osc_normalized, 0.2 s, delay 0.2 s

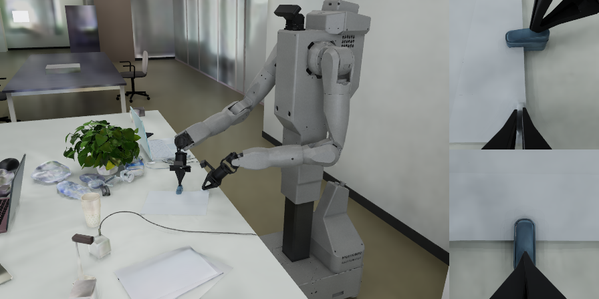R 662 -74 45, 21 44 -88, 91 -41 1, 0. L 561 6 41, 62 -33 -71, -47 -88 0, 6. Base. Camera 1139 1676 884, -36 -87 -34, -92 38 0

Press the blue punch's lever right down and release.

[0.019, 0.043, 0.054, -0.003, 0.005, 0.003, 1.00, 0.000, 0.000, 0.000, 0.000, 0.000, 0.000, 0.91, 0.000, 0.000, 0.000]
